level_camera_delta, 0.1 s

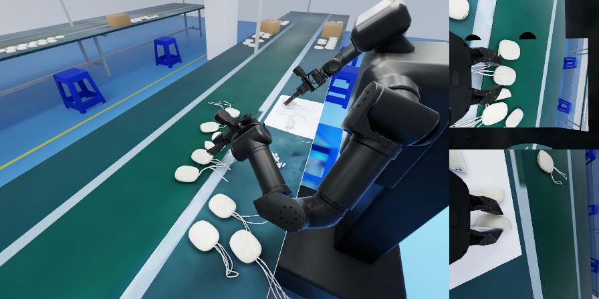R 413 664 1203, -43 83 34, 62 0 78, 46. L -57 598 677, -62 74 26, 31 -7 95, 60. Camera 696, 0 67 74, 100 0 0

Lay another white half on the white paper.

R501513499500500500454 L525506522503502501499
